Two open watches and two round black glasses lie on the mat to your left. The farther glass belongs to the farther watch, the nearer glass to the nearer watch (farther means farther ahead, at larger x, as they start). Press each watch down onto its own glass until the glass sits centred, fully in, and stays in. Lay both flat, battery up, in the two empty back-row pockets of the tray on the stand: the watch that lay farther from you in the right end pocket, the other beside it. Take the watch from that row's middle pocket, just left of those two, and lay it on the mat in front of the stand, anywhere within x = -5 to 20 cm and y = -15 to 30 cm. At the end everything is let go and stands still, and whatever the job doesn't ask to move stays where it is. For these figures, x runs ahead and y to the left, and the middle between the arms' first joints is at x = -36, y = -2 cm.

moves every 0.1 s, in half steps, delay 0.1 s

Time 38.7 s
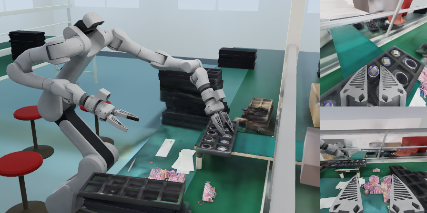C520 R468661620588536468465501406119e323613694 L585685651539571442417500445046e503606766

L498508504
L500506503
L501508501
L501510501
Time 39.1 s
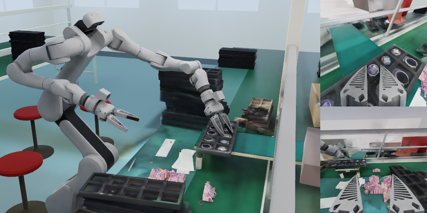C520 R468661620588536468465501406119e323613694 L585687651539571442417500445046e503607766

L501510501
L500506500
hold
hold
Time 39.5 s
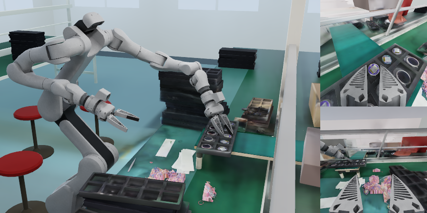C520 R468661620588536468465501406119e323613694 L585688652539572442417500445046e502607766

hold
L499500501500500500494
L500500500500500500494
L500500500500500500488
L501500501500500500494
L501500501500500500488
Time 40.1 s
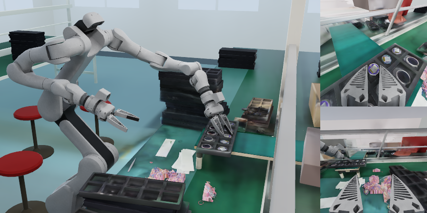C520 R468661620588536468465501406119e323613694 L585688651539572442417500445041e502607766

L500500500500500500494
L500500500500500500494
L500500500500500500494
L500500500500500500504
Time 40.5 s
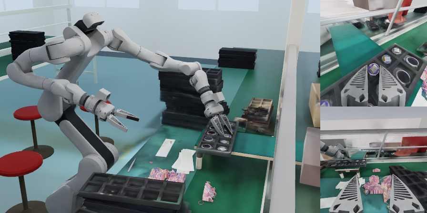C520 R468661620588536468465501406119e323613694 L585688651539572442417500445041e502607766

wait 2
L500486500
L500474500
L494450508
L488434516497498500500
L473456535499494499500
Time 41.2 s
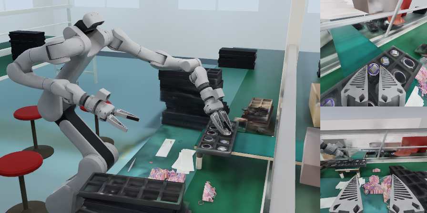C520 R468661620588536468465501406119e323613694 L584679652539571441417500445041e502607771

L458490552500494500500
L446514559500494500500
L450512561500494500500
L444516561501494501500
